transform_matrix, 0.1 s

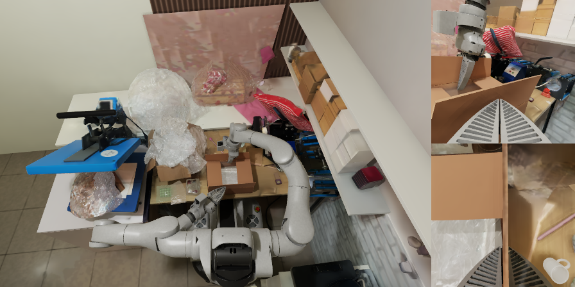R 569 -22 88, 0 11 -99, 100 4 0, 6. L 348 17 160, 69 -69 -22, -67 -72 18, 0. Camera -152 34 1359, 56 2 -83, -1 -100 -3
right matrix: -0.039 0.999 -0.005 0.569 0.993 0.039 0.108 -0.022 0.108 0.000 -0.994 0.088; gripper: 0.006
left matrix: 0.280 -0.669 0.688 0.348 -0.025 -0.722 -0.692 0.017 0.960 0.177 -0.219 0.160; gripper: 0.000

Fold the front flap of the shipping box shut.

right matrix: -0.044 0.999 -0.006 0.568 0.993 0.045 0.106 -0.022 0.106 -0.002 -0.994 0.086; gripper: 0.000
left matrix: 0.268 -0.678 0.685 0.393 -0.086 -0.725 -0.684 0.017 0.959 0.125 -0.252 0.173
